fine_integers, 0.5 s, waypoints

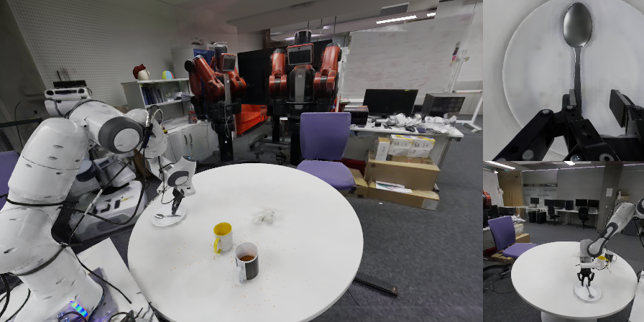R 464 217 35, -30 30 -91, 72 70 0, 40. Camera 127 -690 696, 64 65 -41, 68 -73 -8
46421,21697,3469,-10606,-25166,-2314,4033

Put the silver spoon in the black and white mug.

45784,20922,1361,-10713,-25115,-2390,3994
